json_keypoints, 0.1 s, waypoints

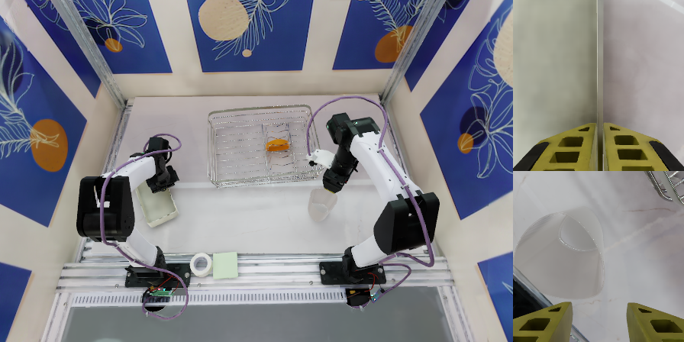R 239 -250 158, -6 3 -100, 84 -55 -6, 34. L 314 324 25, 21 13 -97, 46 -89 -2, 3. Camera -171 -14 944, 50 1 -86, -1 -100 -1
{"right": {"points": [246.0, -253.7, 278.1, 216.5, -235.6, 160.1, 261.8, -265.2, 156.7]}, "left": {"points": [288.5, 307.8, 141.1, 319.5, 313.7, 24.8, 309.0, 334.0, 25.2]}}

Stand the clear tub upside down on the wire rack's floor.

{"right": {"points": [248.2, -251.8, 265.5, 219.6, -233.6, 147.2, 265.3, -263.1, 144.2]}, "left": {"points": [288.9, 308.2, 141.2, 318.9, 315.0, 24.8, 309.6, 332.8, 25.2]}}
